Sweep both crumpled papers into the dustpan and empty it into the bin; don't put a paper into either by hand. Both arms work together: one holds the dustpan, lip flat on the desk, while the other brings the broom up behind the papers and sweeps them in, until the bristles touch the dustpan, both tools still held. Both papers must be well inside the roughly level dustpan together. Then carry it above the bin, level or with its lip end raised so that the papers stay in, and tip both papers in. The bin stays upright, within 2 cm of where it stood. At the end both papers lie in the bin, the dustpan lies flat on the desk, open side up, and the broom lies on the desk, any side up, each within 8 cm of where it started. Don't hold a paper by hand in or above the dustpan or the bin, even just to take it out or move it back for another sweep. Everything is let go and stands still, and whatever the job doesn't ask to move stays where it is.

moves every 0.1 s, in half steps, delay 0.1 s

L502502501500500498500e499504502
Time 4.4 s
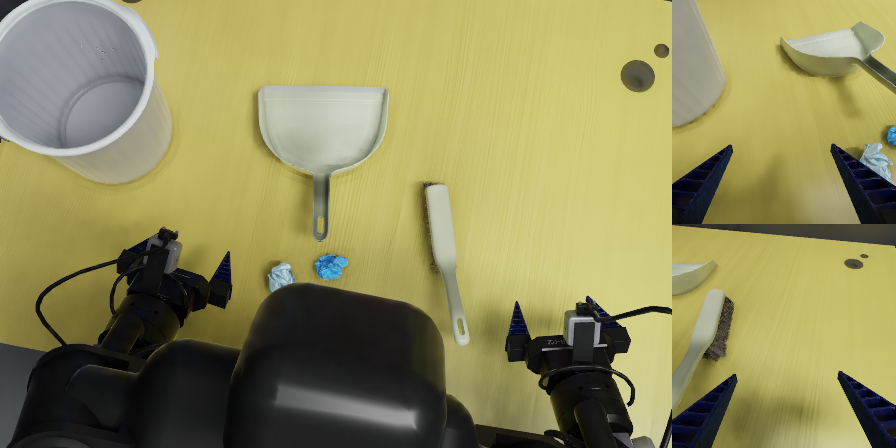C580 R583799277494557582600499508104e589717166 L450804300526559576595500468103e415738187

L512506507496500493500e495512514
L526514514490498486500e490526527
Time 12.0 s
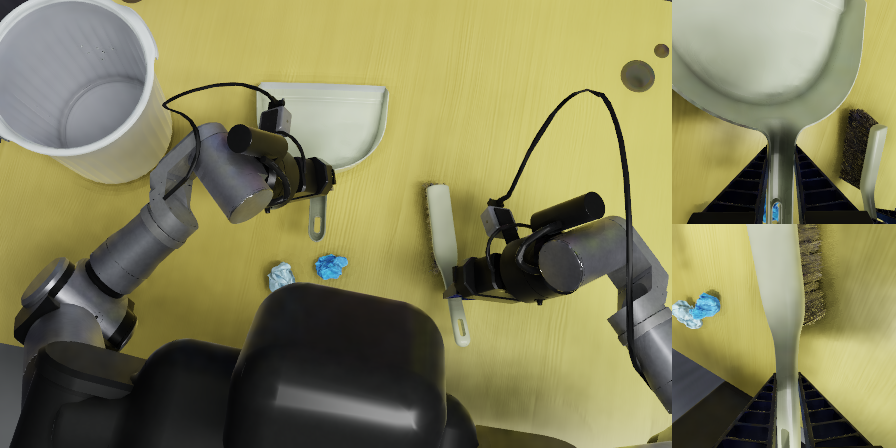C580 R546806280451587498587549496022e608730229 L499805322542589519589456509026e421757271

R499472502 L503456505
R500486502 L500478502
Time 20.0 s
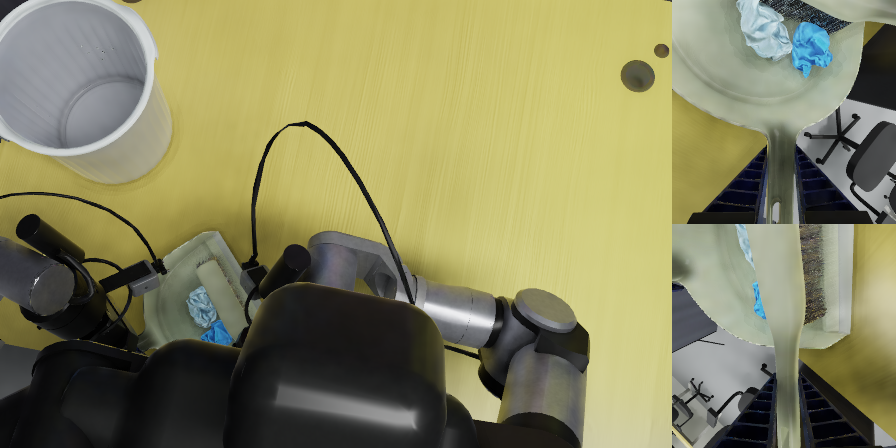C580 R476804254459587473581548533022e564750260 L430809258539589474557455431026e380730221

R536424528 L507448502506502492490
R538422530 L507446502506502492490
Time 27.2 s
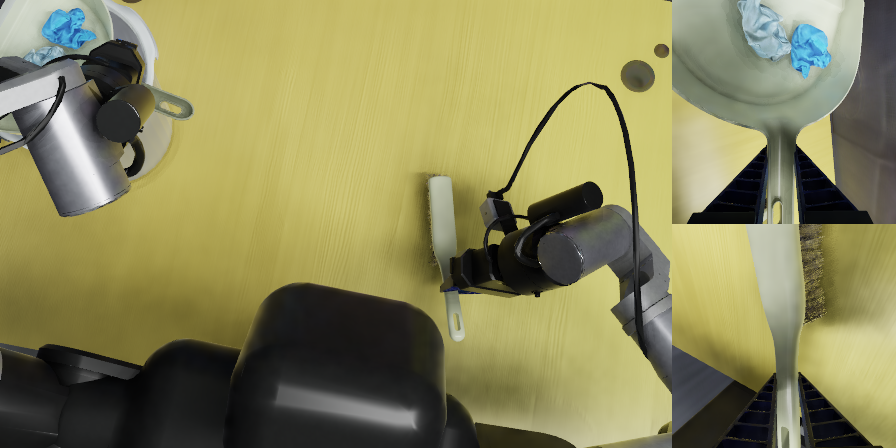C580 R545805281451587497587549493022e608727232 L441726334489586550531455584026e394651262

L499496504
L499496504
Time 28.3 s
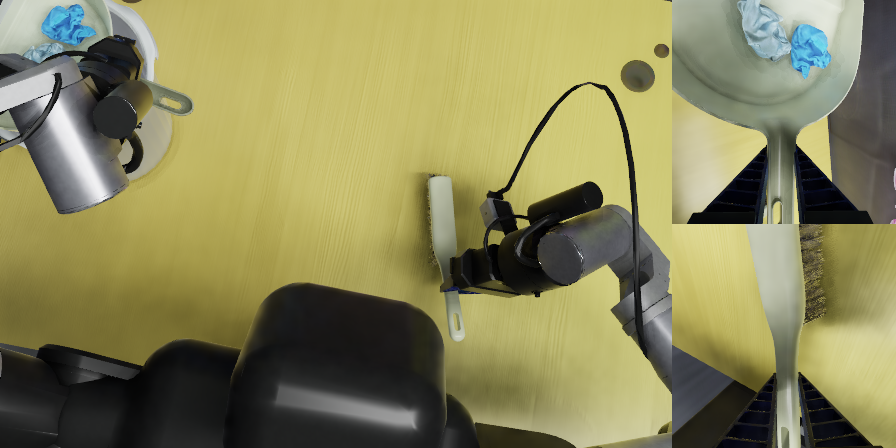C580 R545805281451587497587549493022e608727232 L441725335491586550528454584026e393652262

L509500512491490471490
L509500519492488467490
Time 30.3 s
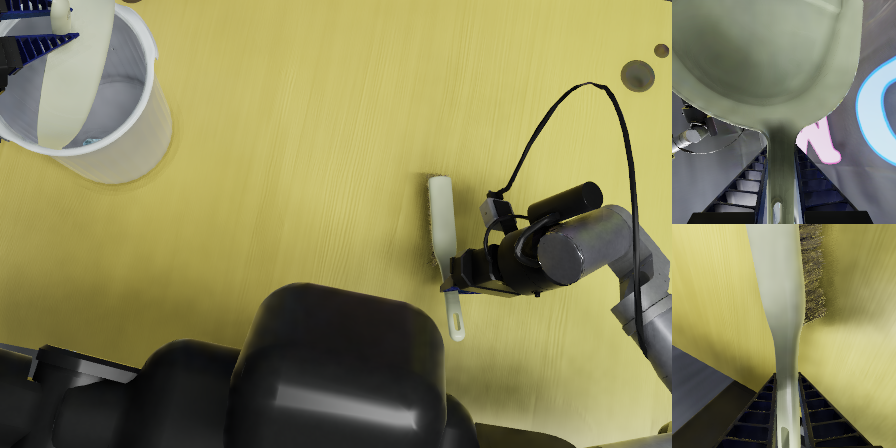C580 R545805281451587497587549493022e608727232 L432704342573559534474478594026e374696262

hold
hold
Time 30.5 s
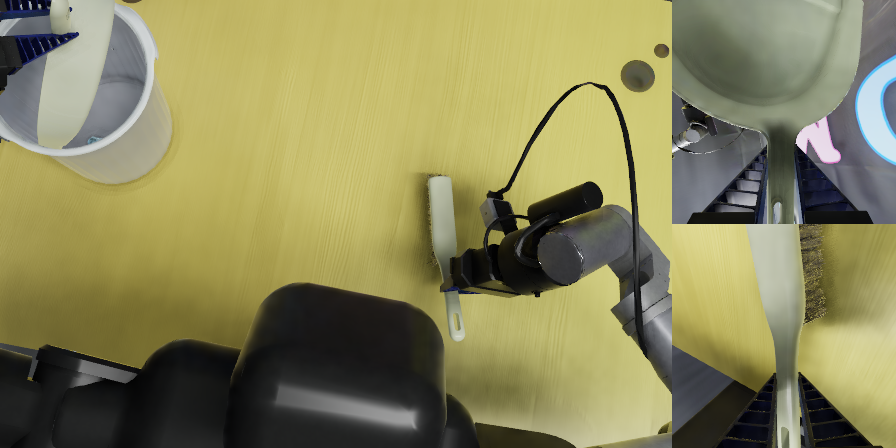C580 R545805281451587497587549493022e608727232 L432704342573559534474478594026e374696262

hold
hold
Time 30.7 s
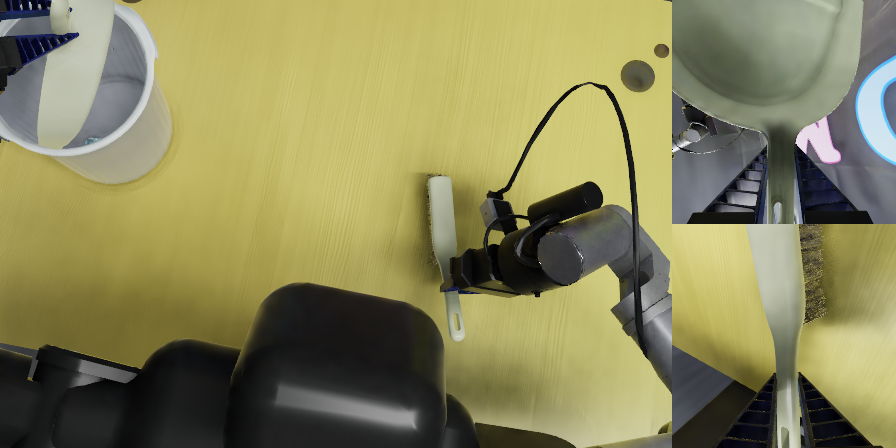C580 R545805281451587497587549493022e608727232 L432704342573559534474478594026e374696262

hold
L499500502501500504490e500492500
L494502510507500511490e499480496
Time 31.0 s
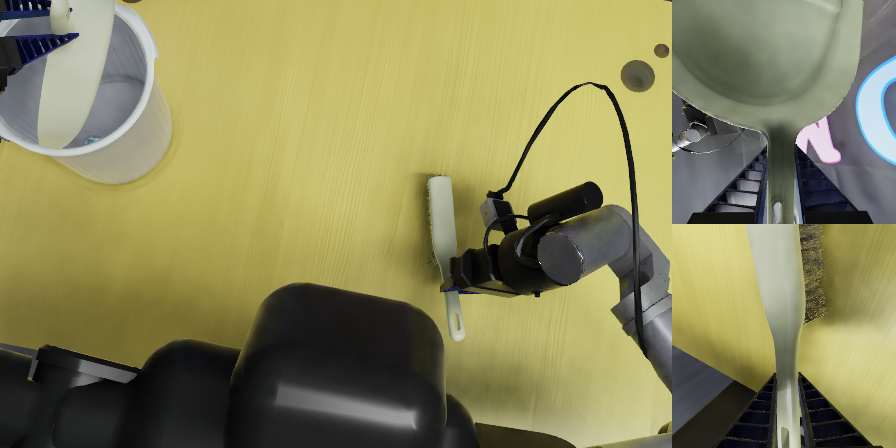C580 R545805281451587497587549493022e608727232 L432704342573559534474478594026e374695262

L491504521515500521490e500464492
L489508529522502530490e502448489
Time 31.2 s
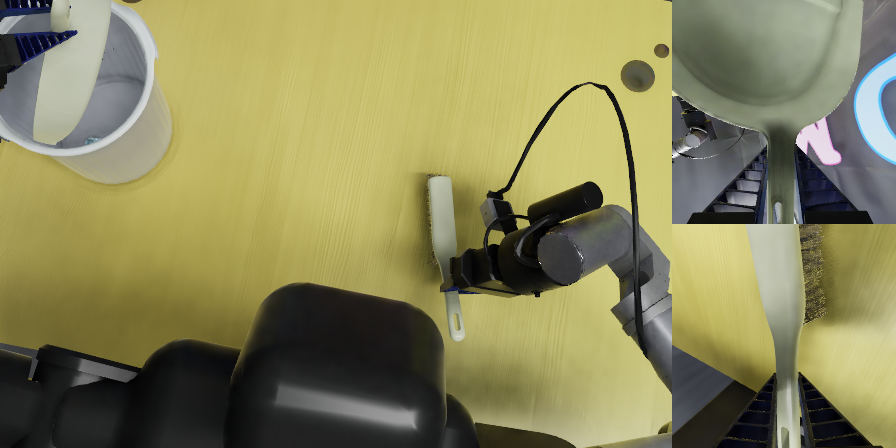C580 R545805281451587497587549493022e608727232 L431705345569562537476471593026e374692261

L494512534526508539490e508434492
L502520541528514549490e516422500
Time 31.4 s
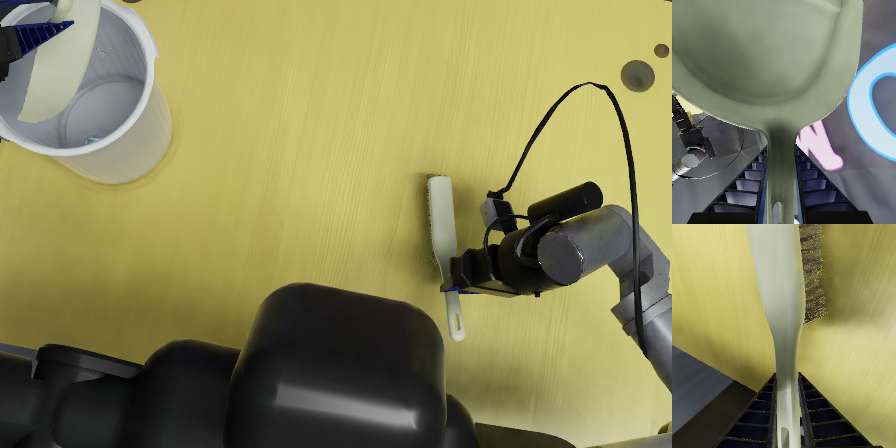C580 R545805281451587497587549493022e608727232 L430705348561567542483459590026e375686261

L517530545530520555490e527416510
L534546547531530558490e539416524
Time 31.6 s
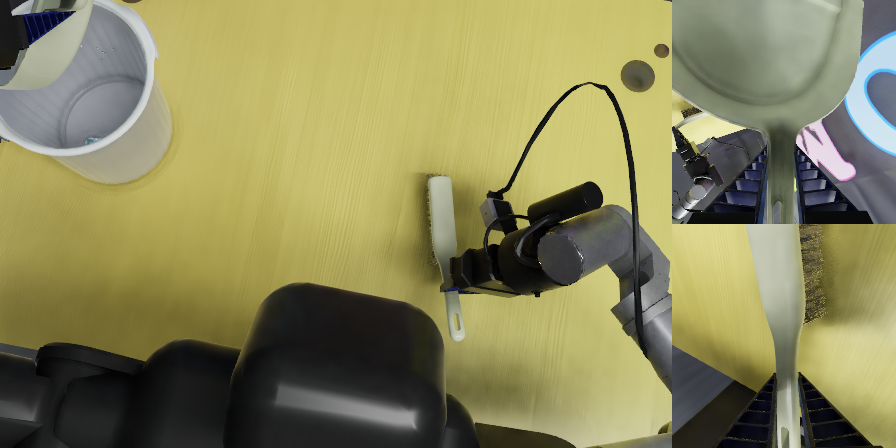C580 R545805281451587497587549493022e608727232 L431707354550573547498447585026e378677262

L556568544527542561490e553420541
L576592535523554560490e565430558
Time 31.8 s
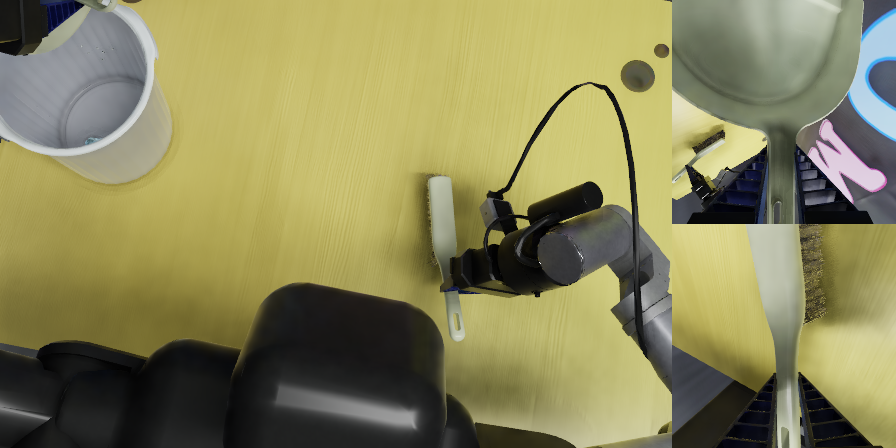C580 R545805281451587497587549493022e608727232 L436713359541577549522440577026e383669266

L595618520518564557490e575448571
L611644500512570551490e581470581
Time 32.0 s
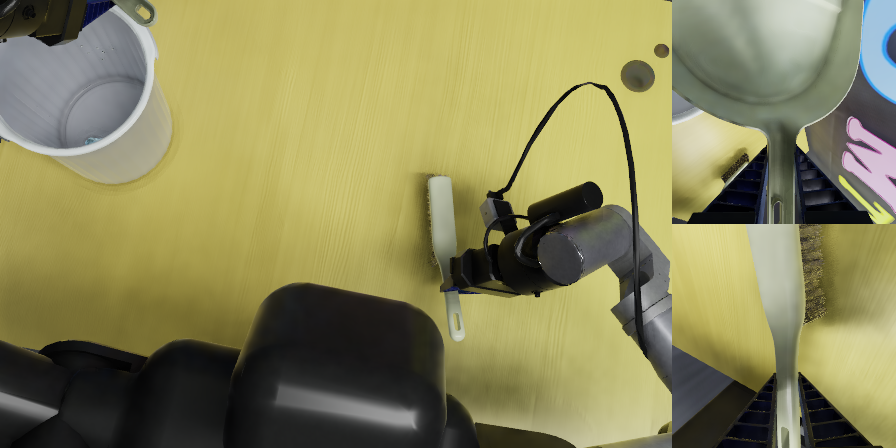C580 R545805281451587497587549493022e608727232 L446724362534582547551442564026e390663273

L623664474508574541490e585492589
L627678447503576530490e583514589
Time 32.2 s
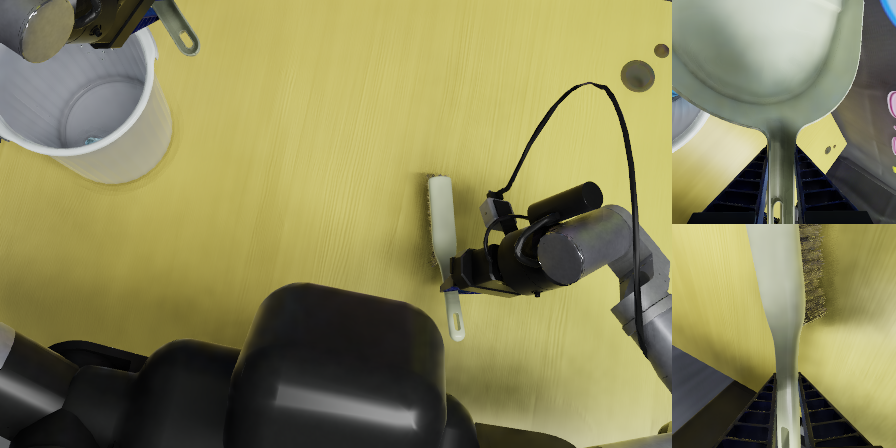C580 R545805281451587497587549493022e608727232 L459740361533585541574450544026e399662281

L626680418497574521490e582534585
L619670397493570512490e576548576
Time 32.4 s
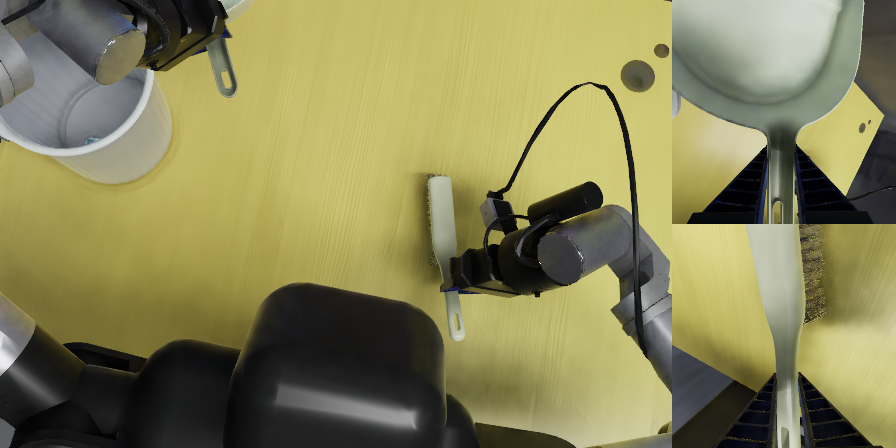C580 R545805281451587497587549493022e608727232 L472758354536588532587456522026e407665290

L610650383491564504490e567556564
L593626381491554498490e555558550
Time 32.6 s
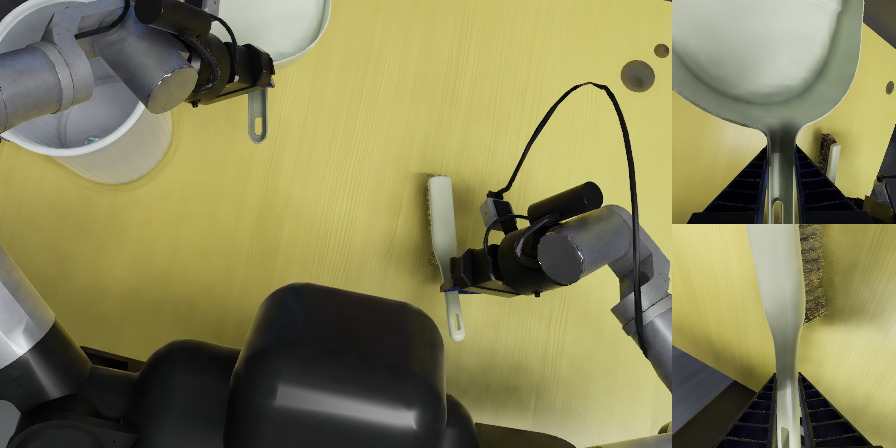C580 R545805281451587497587549493022e608727232 L484774342540589520591459502026e414670297

L574598390493544496490e544552537
L553570413493532496490e533542525
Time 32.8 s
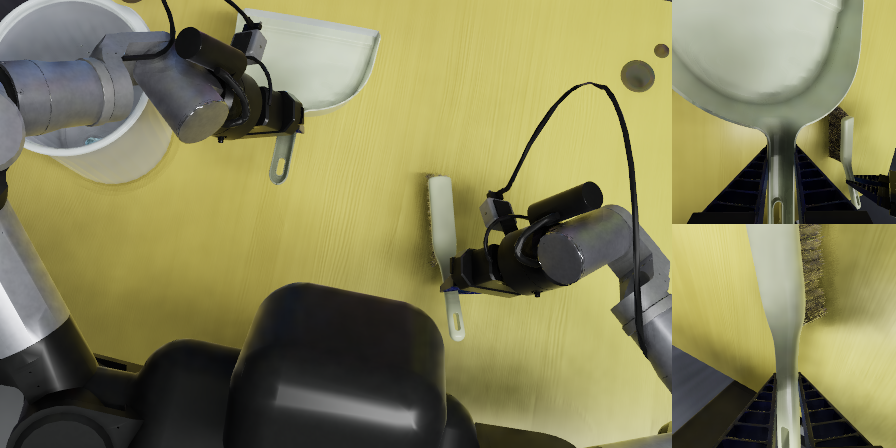C580 R545805281451587497587549493022e608727232 L492784331544589511589457488026e419675301

L532540445495518497490e520526514
L513514476498506499490e507510504
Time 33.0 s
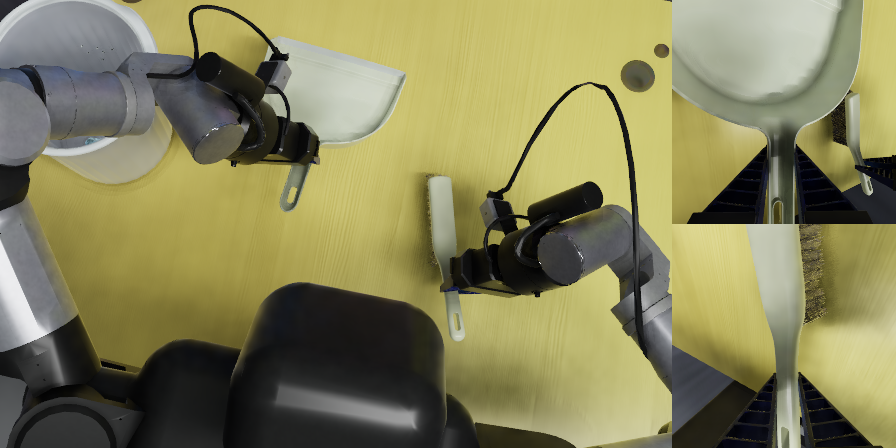C580 R545805281451587497587549493022e608727232 L495789325546589506588456483026e421678303

L504502493
L503500497
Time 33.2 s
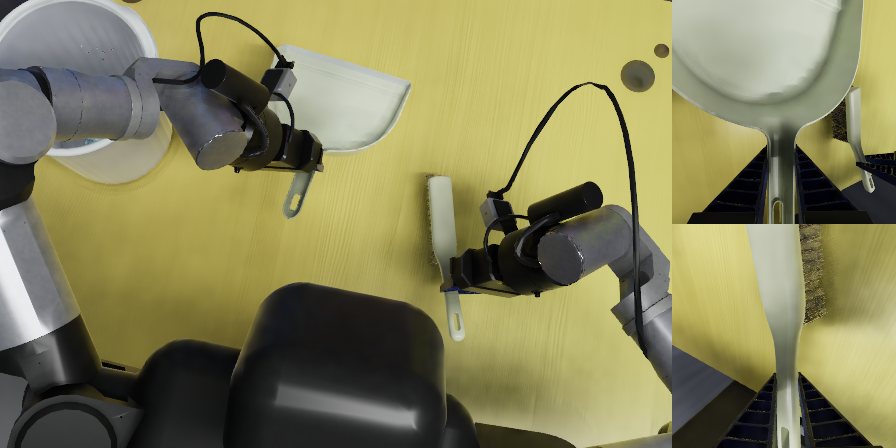C580 R545805281451587497587549493022e608727232 L496789325546589506588455482026e422679303

hold
hold
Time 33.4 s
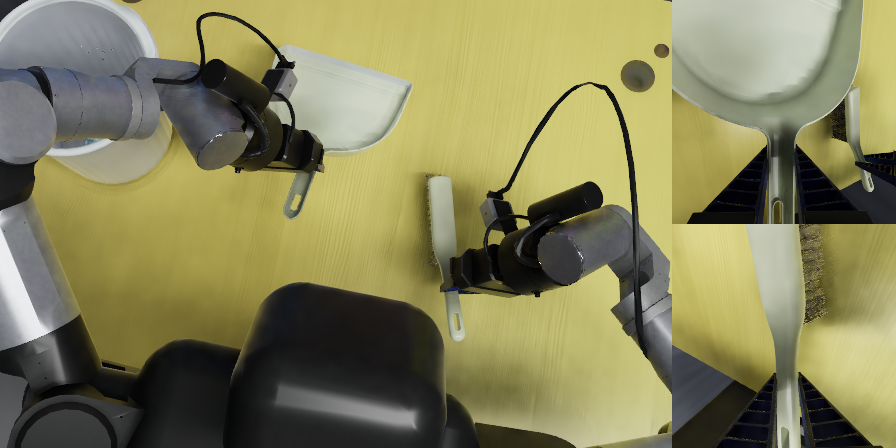C580 R545805281451587497587549493022e608727232 L496789324546589506588455482026e422679303

hold
R500506498 L500514498
R501510498 L498528499
R501516496 L494552499
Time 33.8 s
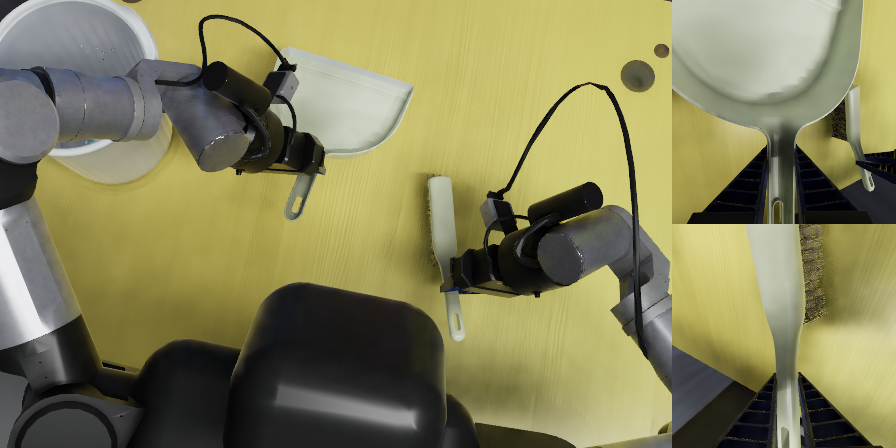C580 R545806281451587497587549493022e608727232 L496792323546588505588455482026e423681304

R501520496 L493566504
R501518496 L492558502
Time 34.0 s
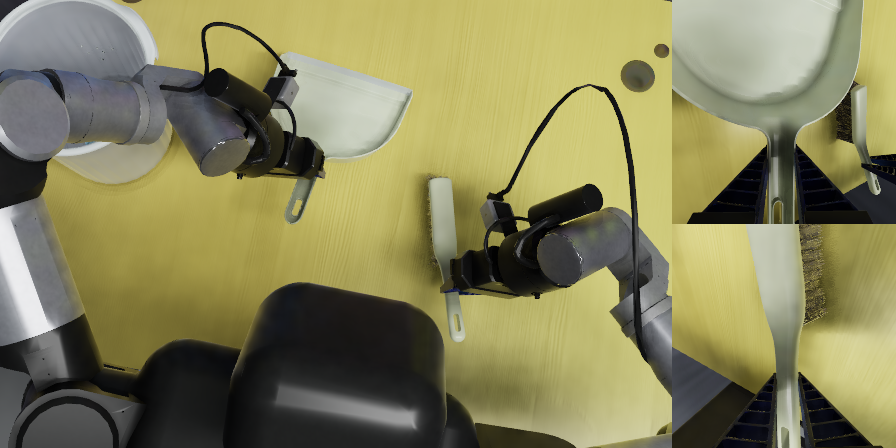C580 R545808281451587497587549493022e608728232 L496798323546588505587455482026e424684305

R501514498 L495548503
R500512498 L497542505
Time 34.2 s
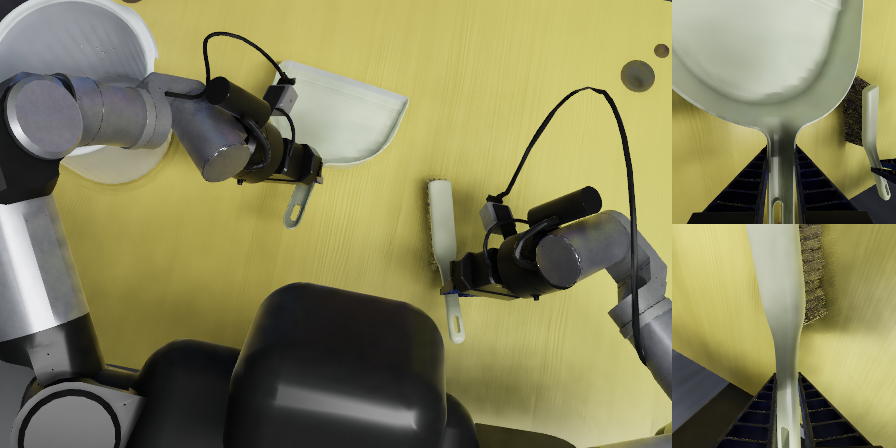C580 R545809281451587497587549493022e608729232 L495803323546588505587455482026e425688306

R500512498 L495540503
R501510498 L495530505
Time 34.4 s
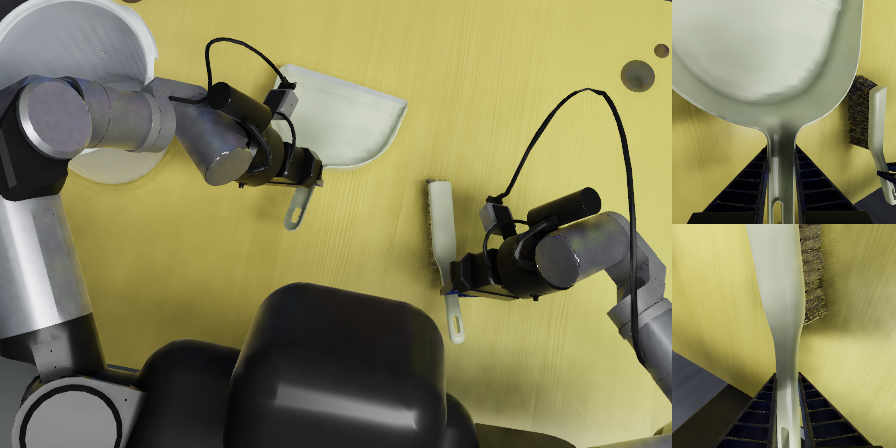C580 R545810281451587497587549493022e607729232 L495807323546589505588455482026e426691306

R501508498 L499524504
R500506498 L499516504
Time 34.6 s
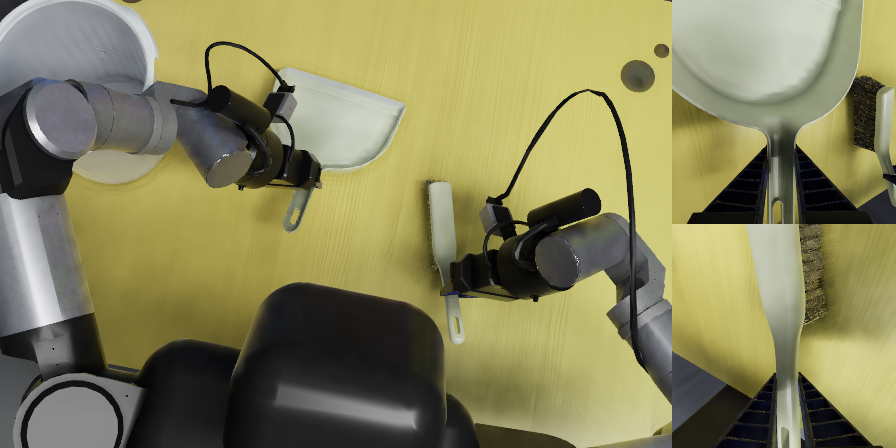C580 R546811281451587497587549493022e607729231 L494810323546589505588455482026e426693307

R500506498 L499514504
R500506498 L499512504
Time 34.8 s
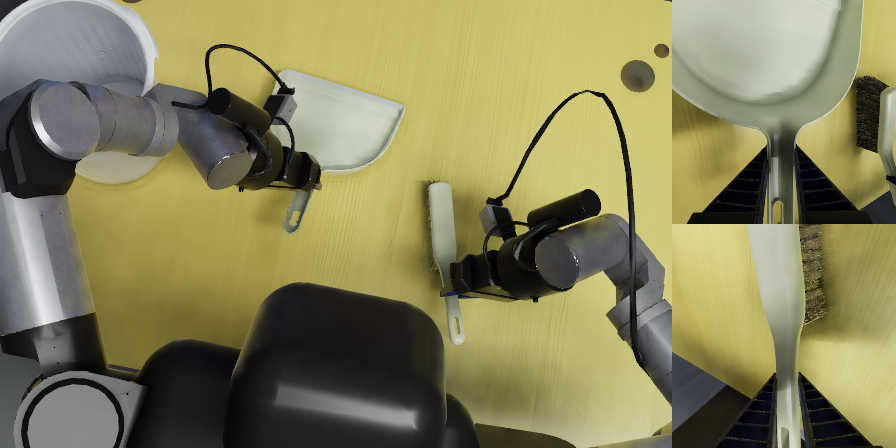C580 R545811280451587497587549493022e607729231 L494811323546589505588455482026e426694307

R500506498 L499512504
R498504499 L499510504
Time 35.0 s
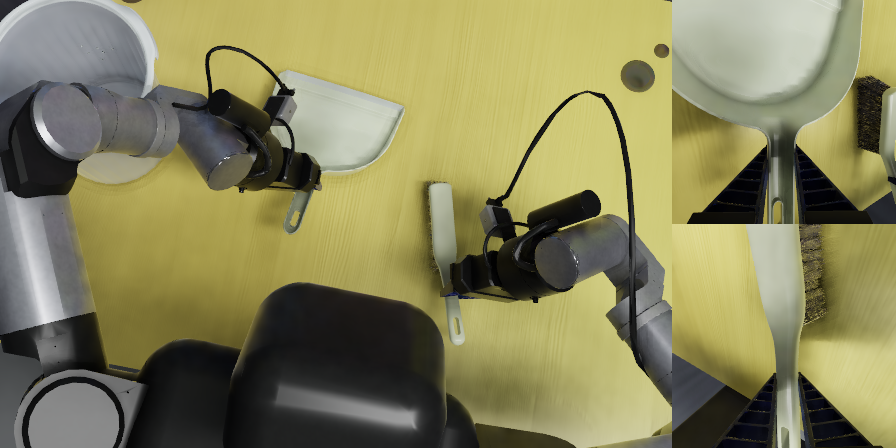C580 R546812280451587497587549493022e607730231 L494812323546589505588455482026e427695307

R500504498 L499508504
R500504498 L501508504e489514498
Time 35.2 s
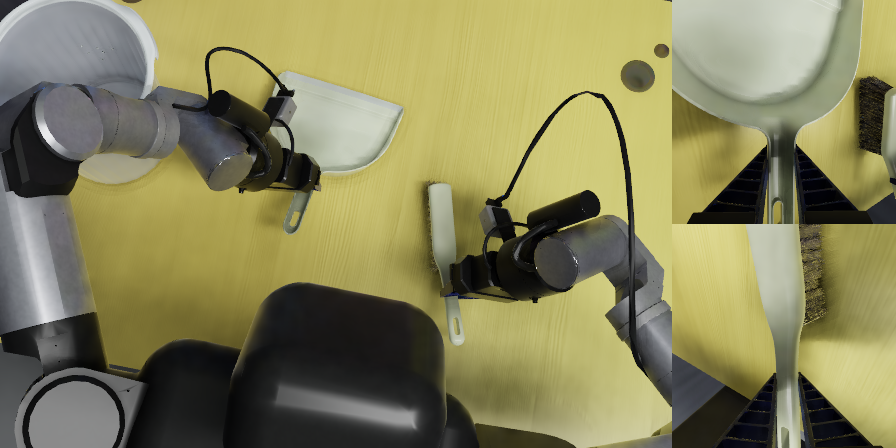C580 R545812280451587497587549493022e607730231 L494813323546589505588455482026e426697307

L501508504e489516498
L499504504
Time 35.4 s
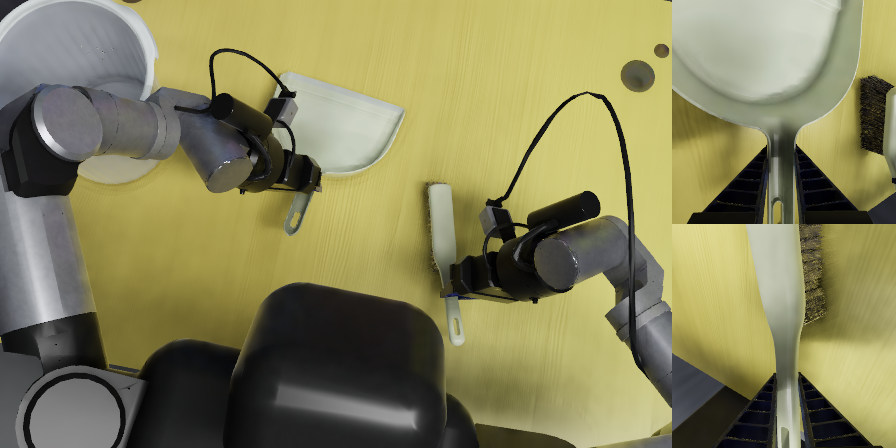C580 R546812280451587497587549493022e607730231 L495814323546588505587455481026e426698307

L497502505
L497500505
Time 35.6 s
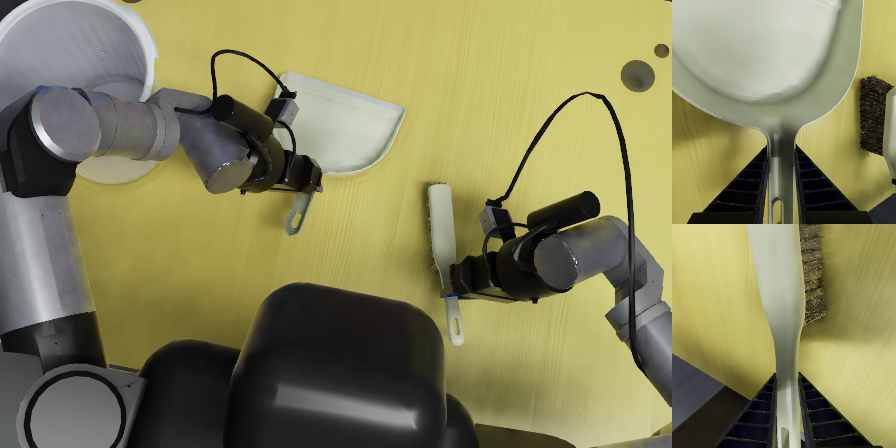C580 R545812280451587497587549493022e607730231 L495814323546588505587455482026e425698307

L497500505
L497500505
L497500505
L497500503
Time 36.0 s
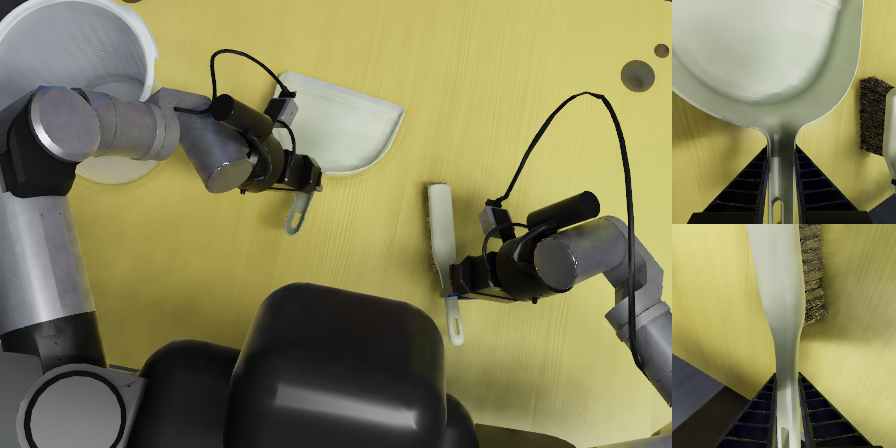C580 R545812280451587497587549493022e607730231 L495814323546588505588455482026e425698307

hold
hold
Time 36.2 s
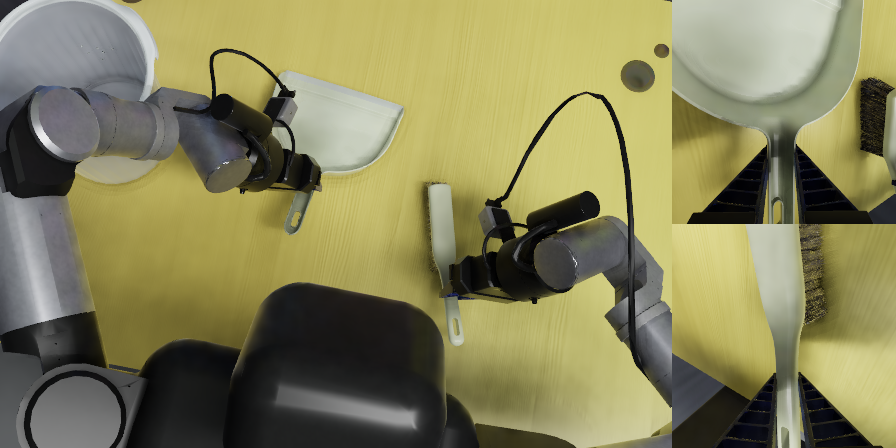C580 R545812280451587497587549493022e607730231 L494814323546589505588455482026e425698307

R500500500500500500535 L500500500502498500538
R500500500500500500535 L500500500502498500538
R500500500500500500528 L502500493500502500531e498502500
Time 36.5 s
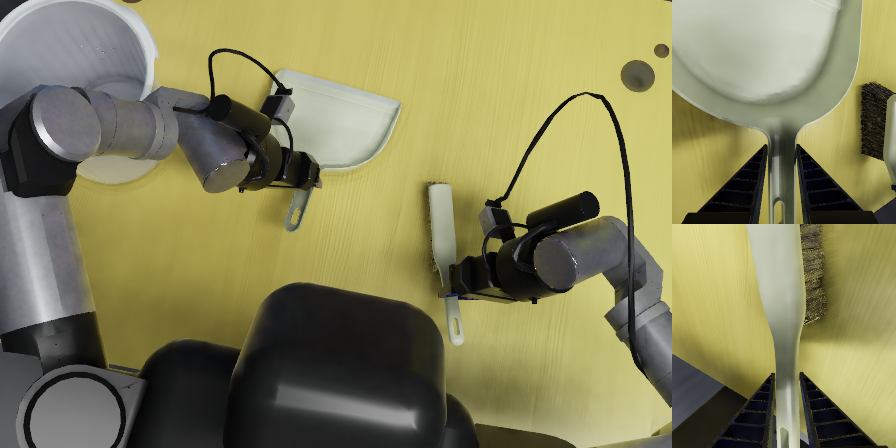C580 R545812280451587497587549493046e607730231 L494814324546588507588455483051e426698307

R500500502500500500509 L501502496498502499511e494506499
L500500498
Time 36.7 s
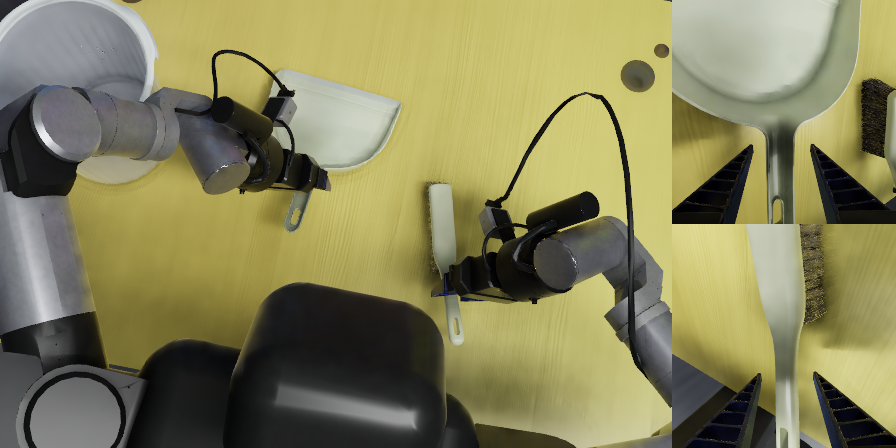C580 R545812280451587497587549493055e607730231 L494814323547588505587455482062e426698307

L498500507
hold
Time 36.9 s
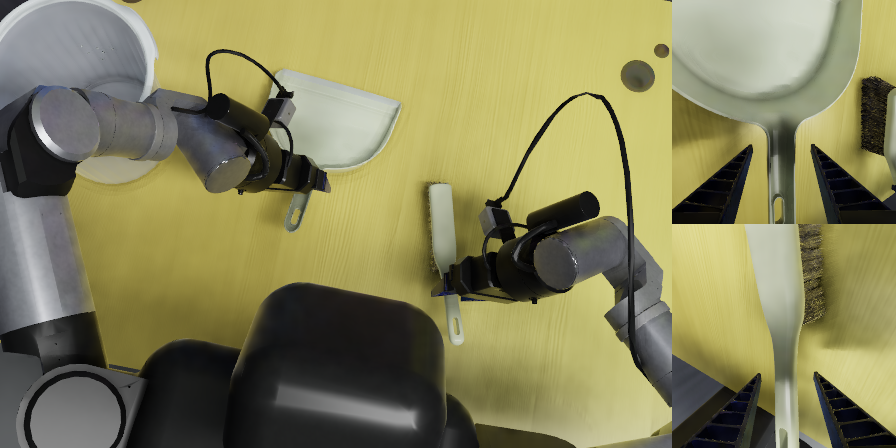C580 R546812280451587497587549493055e607730231 L494814324547588506588455482062e425698307

hold
R504488499 L496490499
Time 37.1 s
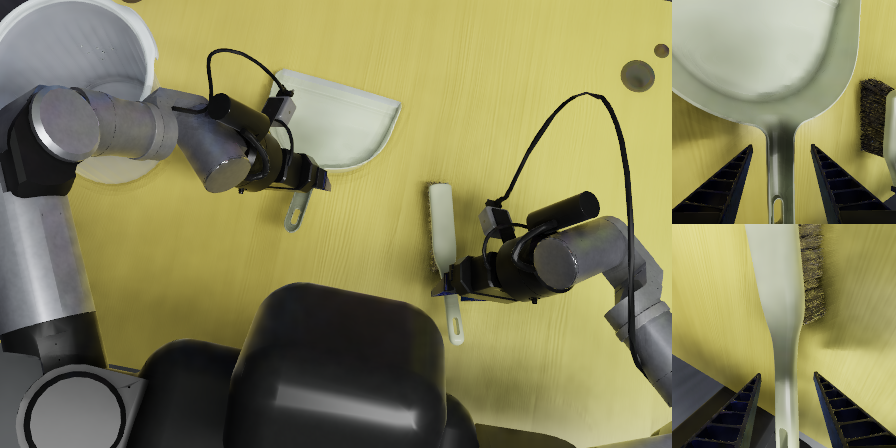C580 R546812280451587497587549493055e607730231 L494814324547588506587455482062e425698307

R510480500 L490480502
R525458500 L480458503
